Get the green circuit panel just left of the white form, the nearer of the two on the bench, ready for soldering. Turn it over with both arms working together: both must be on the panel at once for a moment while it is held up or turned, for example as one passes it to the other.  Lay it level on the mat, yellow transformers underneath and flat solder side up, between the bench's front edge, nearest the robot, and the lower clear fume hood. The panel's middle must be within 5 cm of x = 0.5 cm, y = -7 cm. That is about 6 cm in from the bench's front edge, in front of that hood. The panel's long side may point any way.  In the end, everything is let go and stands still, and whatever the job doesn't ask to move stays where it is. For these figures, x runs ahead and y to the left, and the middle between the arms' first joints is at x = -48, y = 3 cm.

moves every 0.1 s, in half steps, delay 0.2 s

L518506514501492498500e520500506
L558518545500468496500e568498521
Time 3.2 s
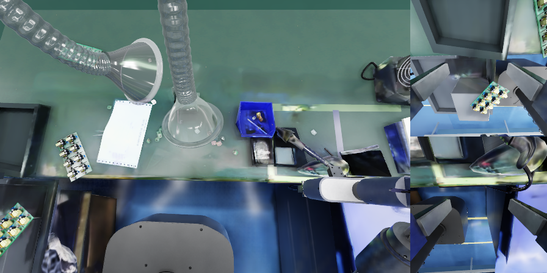C576 R573650248499600500600501494090e579634189 L335647258498600501600502496090e329633203

L616532577499446493500e626492535
L656532591498438495500e660478539
L666522580498444499500e663464533
L649508560501458503500e639460522
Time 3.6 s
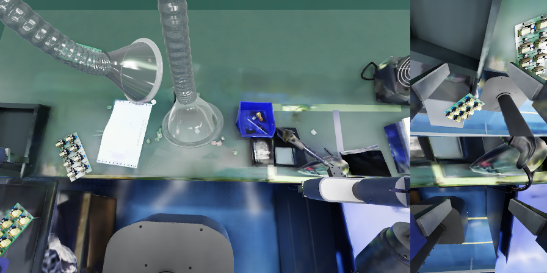C576 R573650248499600500600501494090e579634189 L356654272501600500595499530090e347631206

L601500536501474503500e591470510
L538496513499490502500e536486505
L503496504
L493498501
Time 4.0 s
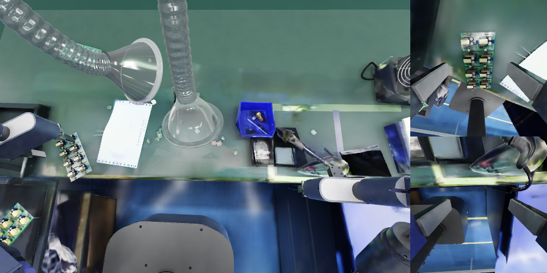C576 R573650248499600500600501494090e579634189 L380655280500600500587500548090e369626210

L494500499
L494500499
L496500500
hold
hold
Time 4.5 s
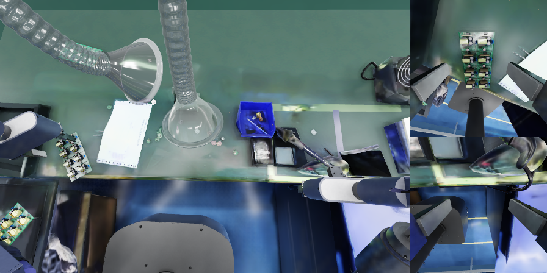C576 R573650248499600500600501494090e579634189 L379655280500600500587500549090e369626210

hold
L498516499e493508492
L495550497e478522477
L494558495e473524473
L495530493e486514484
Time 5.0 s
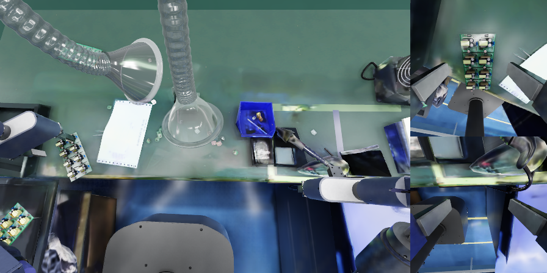C576 R573650248499600500600501494090e579634189 L378659281500600500587500550090e368627209

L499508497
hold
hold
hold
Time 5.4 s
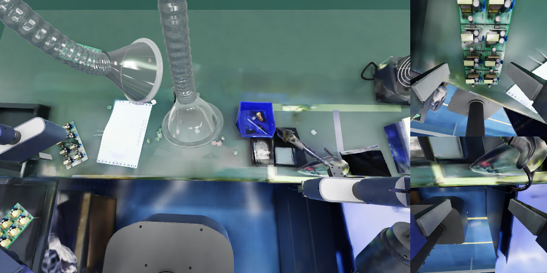C576 R573650248499600500600501494090e579634189 L378664279499600499587501550090e366629206

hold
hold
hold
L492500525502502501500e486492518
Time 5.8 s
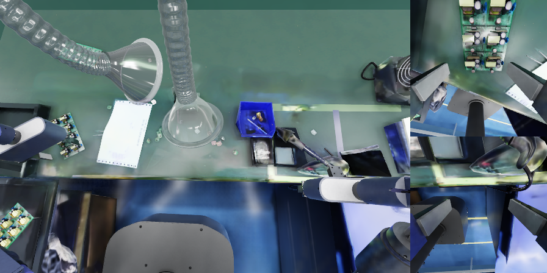C576 R573650248499600500600501494090e579634189 L378664279499600499587501550090e365629208

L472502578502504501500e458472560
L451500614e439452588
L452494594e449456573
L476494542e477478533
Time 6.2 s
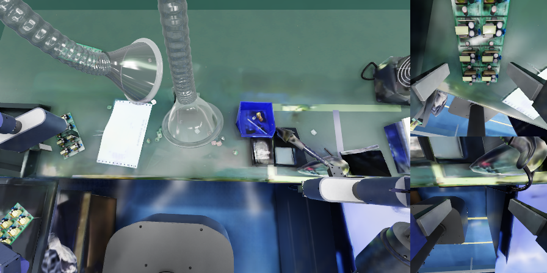C576 R573650248499600500600501494090e579634189 L373664293499600500588501548090e360626214

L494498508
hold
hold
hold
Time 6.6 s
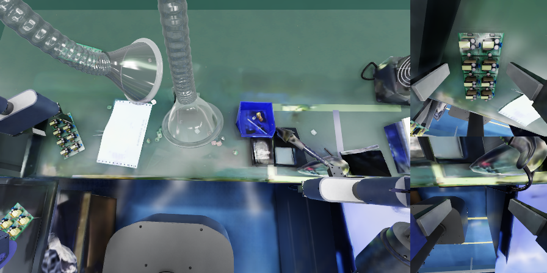C576 R573650248499600500600501494090e579634189 L369663299499600501587501549090e355621221

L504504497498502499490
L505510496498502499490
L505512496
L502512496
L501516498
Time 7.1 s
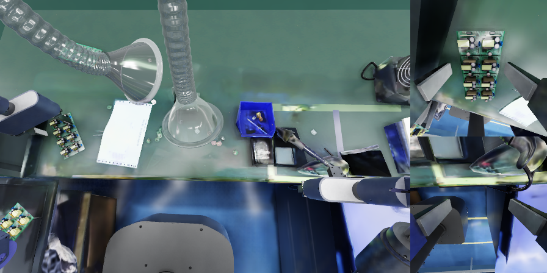C576 R573650248499600500600501494090e579634189 L369665298499600500588501548081e355622221

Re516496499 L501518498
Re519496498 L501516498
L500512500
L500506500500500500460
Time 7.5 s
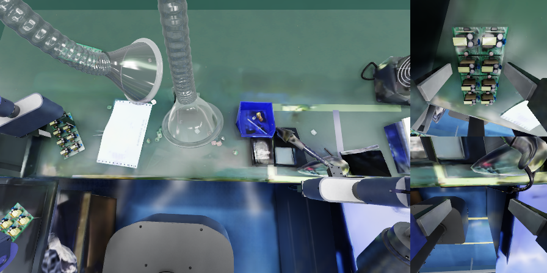C576 R572650248498600500600502494090e580634189 L370668298499600500588500548081e355623219

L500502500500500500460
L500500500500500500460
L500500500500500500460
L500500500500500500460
